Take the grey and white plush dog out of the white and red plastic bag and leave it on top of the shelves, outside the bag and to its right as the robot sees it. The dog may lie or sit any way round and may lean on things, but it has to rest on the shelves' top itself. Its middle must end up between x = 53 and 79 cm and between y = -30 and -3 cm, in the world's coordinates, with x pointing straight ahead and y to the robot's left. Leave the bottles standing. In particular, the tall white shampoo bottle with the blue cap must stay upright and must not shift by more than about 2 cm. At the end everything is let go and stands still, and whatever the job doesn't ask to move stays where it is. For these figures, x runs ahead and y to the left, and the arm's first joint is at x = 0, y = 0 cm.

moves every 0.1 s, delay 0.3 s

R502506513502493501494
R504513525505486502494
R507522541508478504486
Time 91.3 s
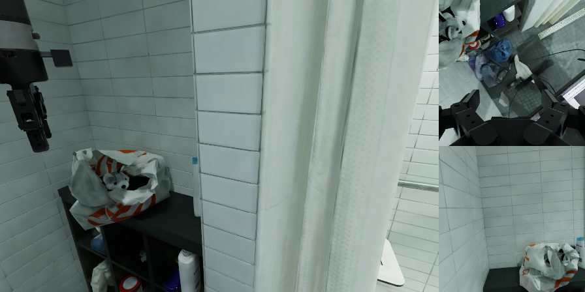C518 R415530343501600504559502419085

R507526546509474505491
R508529551510471505482
R508529551510470505490
R508530552510470505482
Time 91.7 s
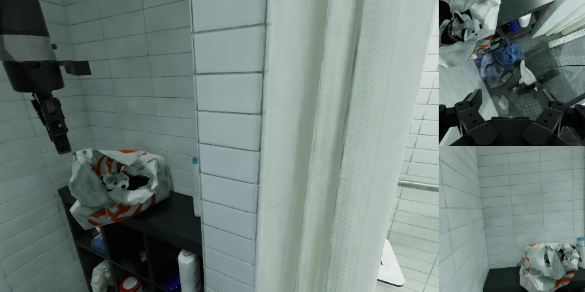C518 R417535356496599513576511436071

R508530552510470505491
R508528549510472505484
R508526546509474504492
R507520536507480503488
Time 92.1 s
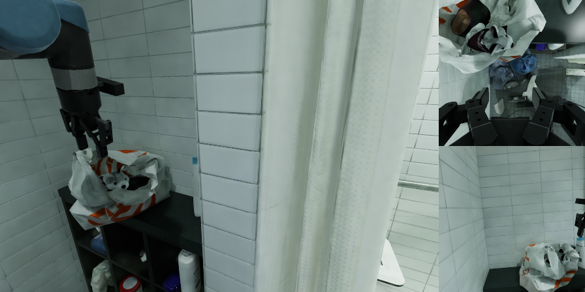C518 R420547377482596523594524476052

R505516528505485503495
R502508514503492502500
R501504506501497501500
hold
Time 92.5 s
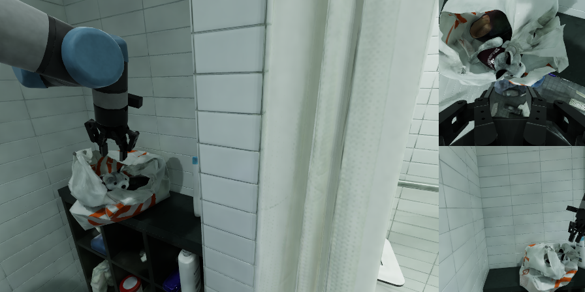C518 R422553389473593525596528500040

hold
hold
hold
hold
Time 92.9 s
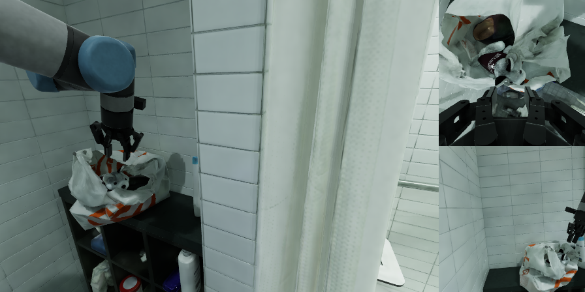C518 R423554391471592525596529503039

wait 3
R496510512
R493519524500499500500
R491524530
R491523527
R492520519
R493519514
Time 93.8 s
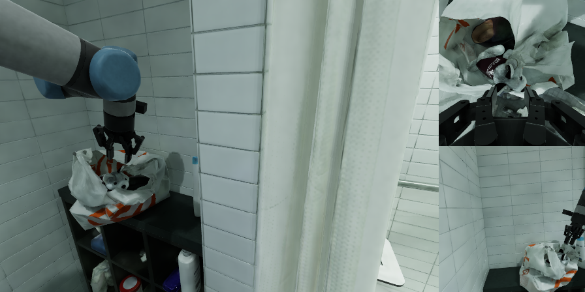C518 R421560398471592525596529503039

R494516509
R494517507
R495510503
R497505501
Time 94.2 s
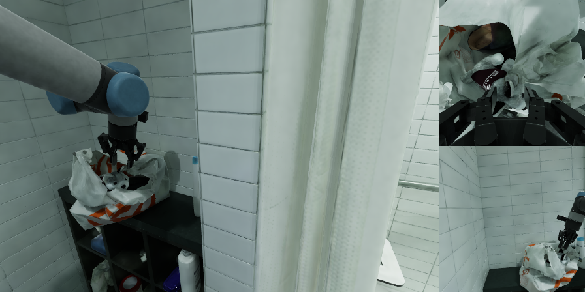C518 R418567403471592525596529503039

hold
hold
hold
hold
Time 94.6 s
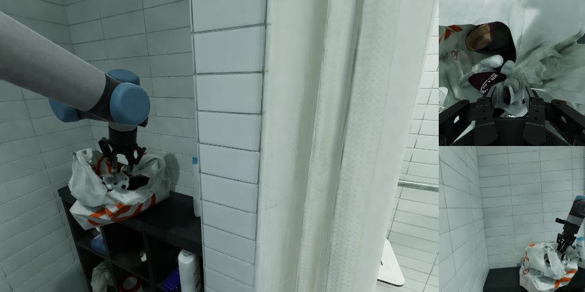C518 R418569404471592525596529503039

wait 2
R500500500500499500460
R500500500500499500460
R500500500500499500461
R500500501500500500476
R500500501500500500488
R500500500500500500491
